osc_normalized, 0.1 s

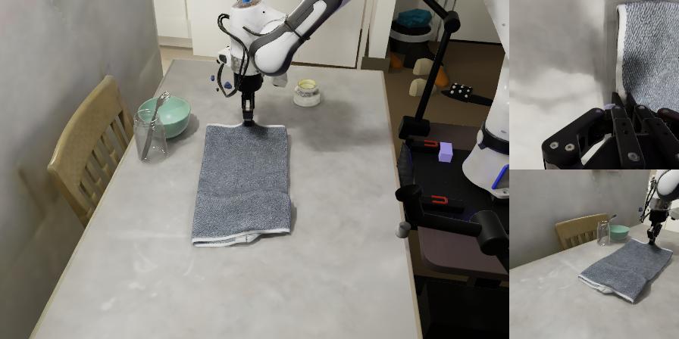R 636 -121 58, -1 -1 -100, -11 99 -1, 9. Camera 482 1018 862, 9 -75 -65, -99 -12 0

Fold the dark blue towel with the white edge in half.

[-0.006, 0.062, 0.120, -0.021, 0.000, 0.000, 0.99]
